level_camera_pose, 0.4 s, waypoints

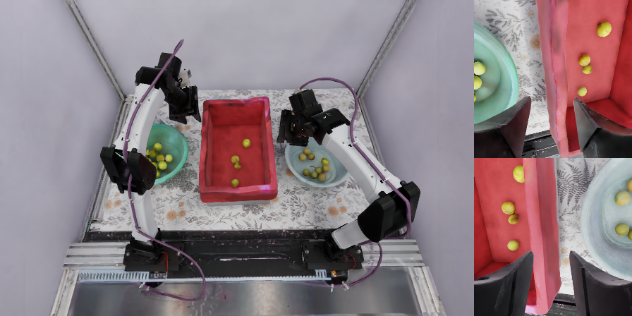R 158 725 495, -18 82 55, 97 24 -4, 44. L -164 713 578, 26 90 35, 96 -27 -4, 50. Camera 956, -1 86 50, 100 1 0
R539681374482582555597524496044 L459678394526590535596473496050

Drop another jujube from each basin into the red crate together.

R573704379492589546600508501044 L426703400514592538598491485051
